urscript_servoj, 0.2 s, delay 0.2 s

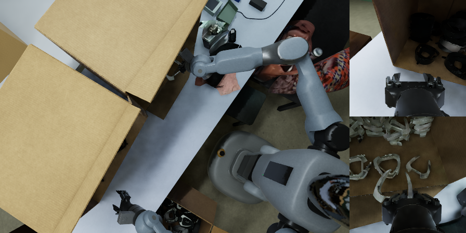R joints -145 -48 98 73 144 -28 53, 678 -326 98, 40 -17 -90, -29 -96 5, 14. L joints -27 -22 69 -87 -118 27 -39, 653 463 147, 65 17 -74, 25 -97 -1, 69. Camera 509 59 1258, 6 -9 -99, -89 -45 -1
servoj([-2.5331, -0.8461, 1.7075, 1.2734, 2.5134, -0.4910, 0.9208]) # right
rq_move(221) # right
servoj([-0.4788, -0.3816, 1.1959, -1.5246, -2.0514, 0.4697, -0.6765]) # left
rq_move(84) # left

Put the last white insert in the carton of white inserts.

servoj([-2.5806, -0.9609, 1.6634, 0.8184, 2.3232, -0.6882, 0.6209]) # right
rq_move(255) # right
rq_move(81) # left
